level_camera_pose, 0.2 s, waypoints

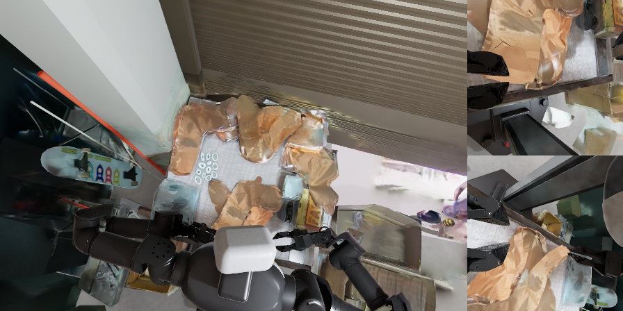R 204 1226 -58, -75 65 -13, -17 0 99, 29. L -82 1270 -34, 55 81 -18, -34 2 -94, 8. Camera 1368, 0 96 29, 100 0 0
R551807235425565487483500599029 L479818241555581482466502406008

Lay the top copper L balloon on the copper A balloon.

R551806235425565487483500599030 L479822238553583482464503407000
